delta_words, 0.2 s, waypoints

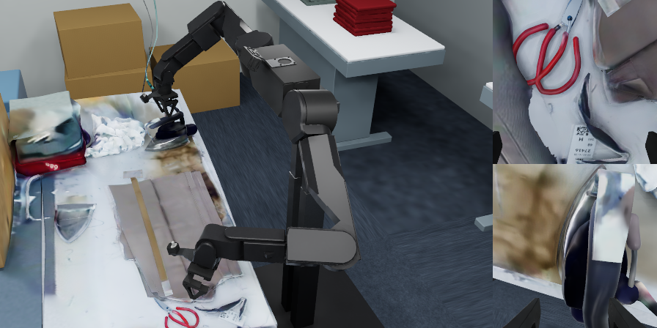R -325 1048 1907, -1 100 -2, -62 0 79, 47. L -127 1084 1015, -23 97 7, 25 -1 97, 99. Base. Camera 1219, 0 56 83, 100 0 0

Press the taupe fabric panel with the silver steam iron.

R down 1 away 6 cw 1 open 1 L right 0 B500500500
